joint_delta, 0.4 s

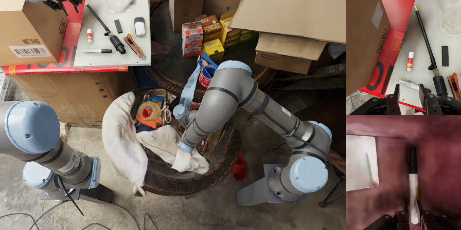R joints -25 -154 -105 -39 88 86, 304 -164 -288, -17 -45 -88, -31 -82 48, 17. L joints -88 -93 -76 -93 93 -18, 550 379 448, 16 6 -99, 34 -94 0, 35. Camera -170 -14 1137, 40 2 -92, 1 -100 -1

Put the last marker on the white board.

R501496511494500501499 L500500500500500500499
